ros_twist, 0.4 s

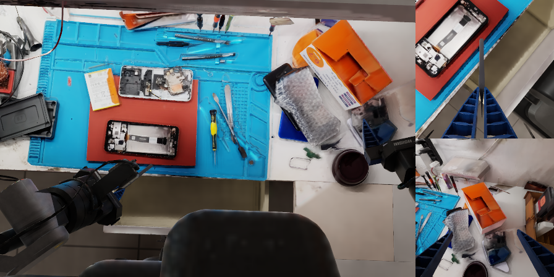R 337 -328 225, 78 20 -60, 25 -97 1, 101. L 201 201 53, 28 -33 -90, -77 -64 0, 7. Camera 138 7 1120, 17 1 -99, 4 -100 0

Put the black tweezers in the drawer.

right_twist: {linear: {x: 0.000, y: 0.000, z: 0.000}, angular: {x: 0.00, y: 0.00, z: 0.00}}
right_gripper: {position: 0.101}
left_twist: {linear: {x: -0.045, y: -0.012, z: -0.005}, angular: {x: 0.01, y: 0.03, z: -0.25}}
left_gripper: {position: 0.000}
